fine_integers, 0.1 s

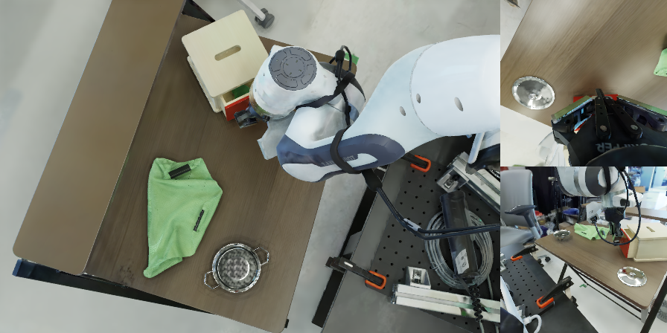R 640 -54 55, 16 -3 -99, 59 81 7, 0. Camera 499 255 1102, 10 -19 -98, -89 -46 0
64037,-5377,5522,9277,28277,351,26

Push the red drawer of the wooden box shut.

66069,-6342,5403,8997,28296,554,43
